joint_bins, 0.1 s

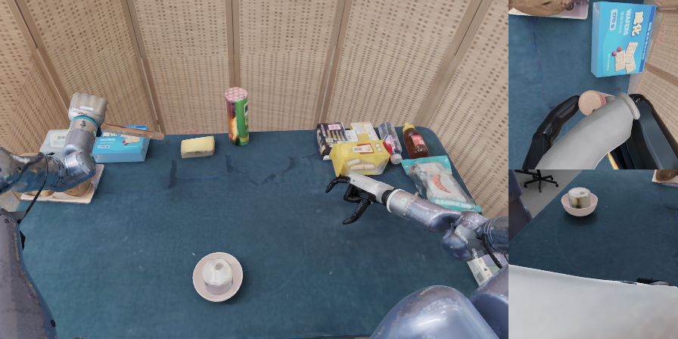R joints 33 -67 15 -77 -104 34 62, 426 -238 131, -24 80 -55, 95 32 5, 92, tips -34 80 129, -50 158 131, -43 84 83, -61 79 76, -73 80 61. L joints -65 -75 -3 -55 13 40 43, 638 404 218, 31 -3 -95, 95 6 31, 25, tips 14 97 114, 34 124 140, 29 76 82, 46 81 73, 59 83 56. Camera -68 -23 851, 65 0 -76, -1 -100 0

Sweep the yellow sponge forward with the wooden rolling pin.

128 128 128 128 128 128 128 255 128 128 128 128 128 128 128 128 128 128 128 128 128 128 128 127 124 128 133 127 127 128 0 128 128 128 128 128 128 128 128 128 128 128 128 128 128 128
